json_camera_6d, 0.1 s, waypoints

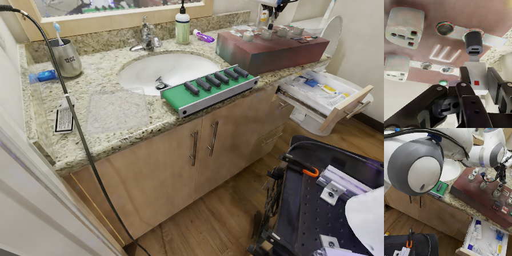R 355 -493 806, 40 27 88, -70 -53 48, 23. Camera 354, 4 -71 -70
{"arm": {"position": [0.355, -0.493, 0.806], "rotation": [-0.598, 0.801, 0.021, -0.696, -0.533, 0.482], "gripper": 0.023}}

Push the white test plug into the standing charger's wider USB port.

{"arm": {"position": [0.353, -0.496, 0.804], "rotation": [-0.582, 0.812, 0.038, -0.700, -0.524, 0.486], "gripper": 0.000}}
